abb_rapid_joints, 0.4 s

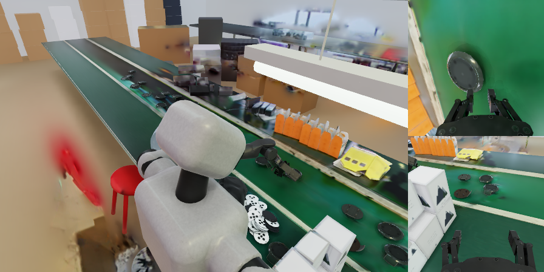R joints -41 18 71 -119 32 28 71, 259 -443 225, 90 34 -28, 35 -94 -1, 72. L joints -65 22 68 -46 23 14 -43, 709 190 43, 63 -7 -77, -76 10 -64, 23. Camera -211 -349 868, 50 70 -52, 81 -58 0
T_ROB_R: MoveAbsJ [-40.6,17.7,71.5,-119.0,31.7,27.7,71.1], vmax, fine, tool0;
T_ROB_R: g_MoveTo 72.4;
T_ROB_L: MoveAbsJ [-64.9,21.6,68.0,-46.1,22.6,14.5,-43.2], vmax, fine, tool0;
T_ROB_L: g_MoveTo 22.7;

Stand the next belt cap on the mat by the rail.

T_ROB_L: MoveAbsJ [-65.3,21.4,67.8,-45.6,22.6,14.3,-43.1], vmax, fine, tool0;
T_ROB_L: g_MoveTo 23.4;
